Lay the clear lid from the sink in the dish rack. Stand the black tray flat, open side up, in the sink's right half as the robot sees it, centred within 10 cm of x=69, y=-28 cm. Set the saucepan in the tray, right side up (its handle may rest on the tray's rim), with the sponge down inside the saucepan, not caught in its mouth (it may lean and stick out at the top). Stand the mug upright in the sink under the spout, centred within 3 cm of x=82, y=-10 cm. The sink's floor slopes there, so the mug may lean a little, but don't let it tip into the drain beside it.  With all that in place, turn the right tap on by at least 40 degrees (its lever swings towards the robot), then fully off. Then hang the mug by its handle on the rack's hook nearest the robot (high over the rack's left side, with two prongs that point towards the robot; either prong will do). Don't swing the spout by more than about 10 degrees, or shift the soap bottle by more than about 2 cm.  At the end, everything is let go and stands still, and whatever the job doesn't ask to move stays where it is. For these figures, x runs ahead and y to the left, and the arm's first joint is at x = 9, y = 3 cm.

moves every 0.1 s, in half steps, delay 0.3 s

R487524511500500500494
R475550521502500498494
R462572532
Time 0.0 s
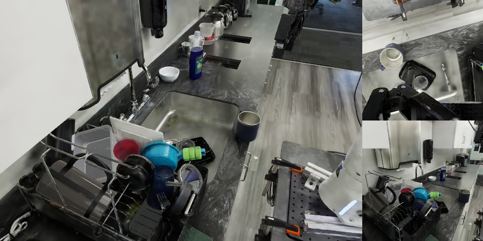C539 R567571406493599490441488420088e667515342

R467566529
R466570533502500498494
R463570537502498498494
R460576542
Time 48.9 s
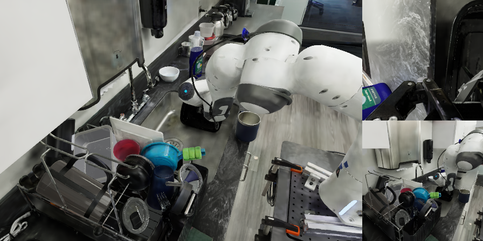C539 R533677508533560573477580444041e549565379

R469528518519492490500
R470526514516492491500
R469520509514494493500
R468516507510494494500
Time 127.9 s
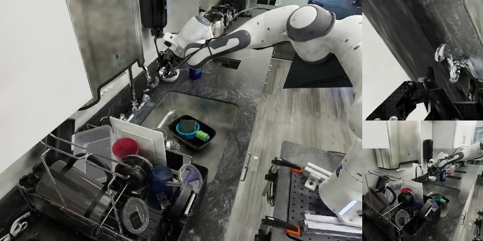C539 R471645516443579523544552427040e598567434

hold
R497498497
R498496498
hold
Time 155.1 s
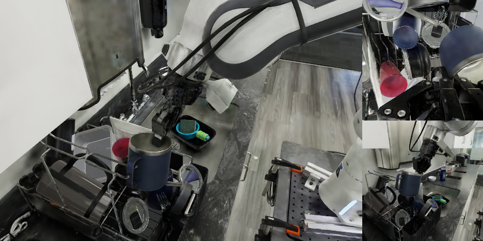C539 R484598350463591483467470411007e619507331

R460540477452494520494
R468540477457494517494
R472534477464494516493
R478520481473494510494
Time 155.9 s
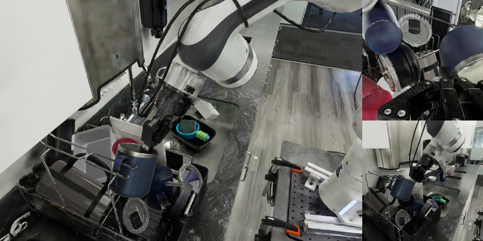C539 R476608349452575455474439425007e607504358

R482508482481496512494
R481508483481496510494
R484504488488496508494
R486500491492496506494
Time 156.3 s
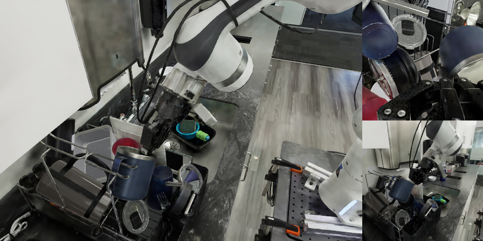C539 R474611347450570449477432431007e605505364

R489498493495498505494
R491496496
R491496496
R491496496
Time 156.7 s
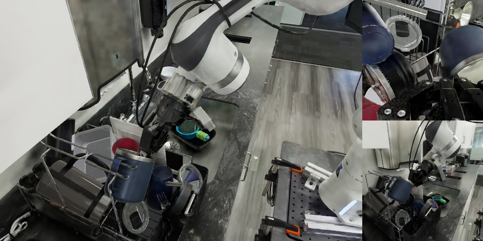C539 R473612346449565444479427435007e603506369

R491496496
R493496496
R495496497
R495494497
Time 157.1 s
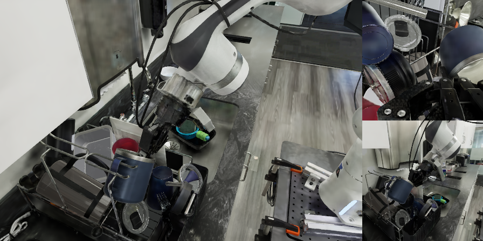C539 R473612346448565444480427435007e603506370

R497494497
R497494497
R499494496
R499496496
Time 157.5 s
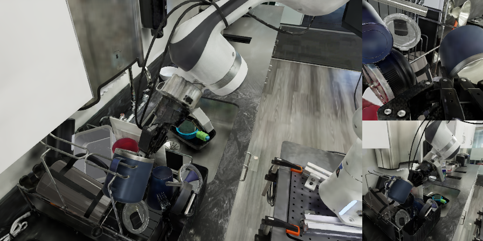C539 R472612346448564444480427435007e602506371

R501498496
hold
hold
hold
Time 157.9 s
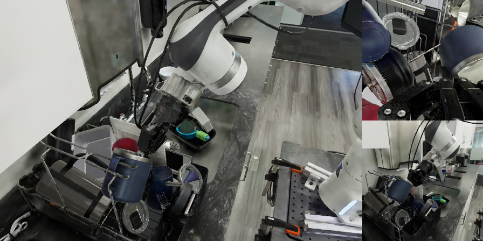C539 R472611345448564443481426435007e602506371

R502500500500500498540
R502500500500500498540
R502500500500500498537
R506504499500500498529
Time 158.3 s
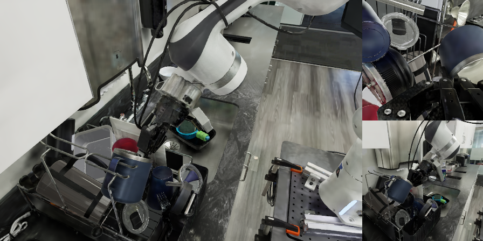C539 R472611345448564443481426435008e602506371

R508506500500500498520
R508506500500500498511
R508506500
R508506500
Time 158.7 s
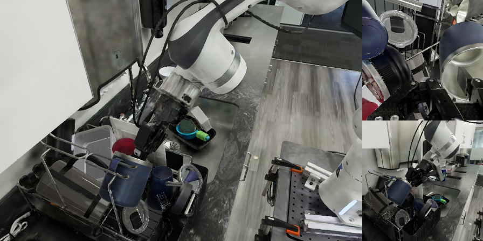C539 R471610345447563443481426435044e602506371

R508506500
R506504499
R504502501
hold
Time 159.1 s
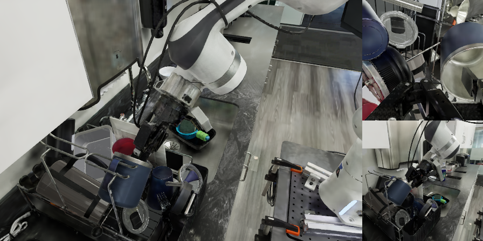C539 R472611345447563443481426435046e602506371

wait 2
R517482516
R530464531
R549446548511500496500
R561434559522500495500
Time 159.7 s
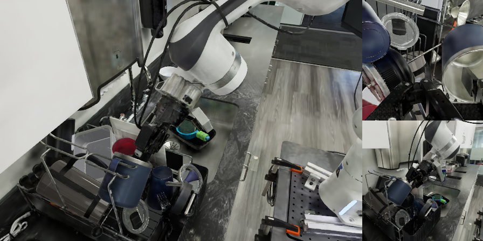C539 R472611345448564443481426435046e603506370

R574428555539502490500
R581424549550504489500
R590424545559504484500
R597424544563504483500
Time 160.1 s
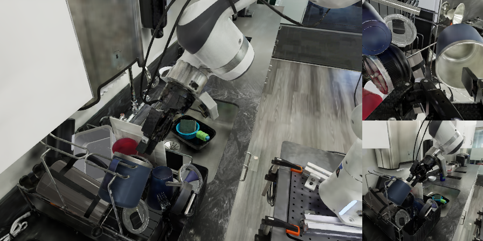C539 R477603350449564443481427434046e609504357

R575448533548504486500
R550472525530504492500
R530498521515502495500
R518512520507500495500
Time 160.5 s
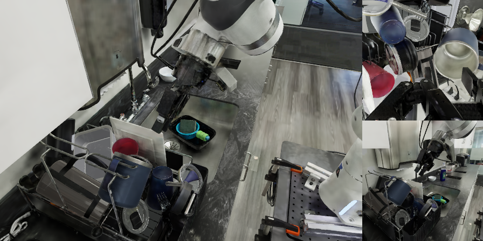C539 R487591355453578460477445419046e619508330

R510512519
R505510515
R500506510
R497504503
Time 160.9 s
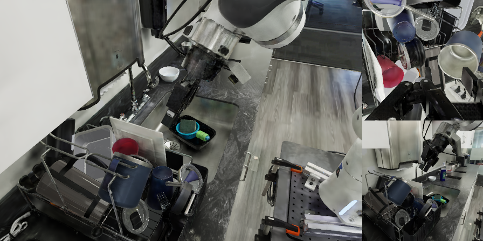C539 R492589357453583469474454415046e625513319

R494500499
R493496496
R493494496
R493494496
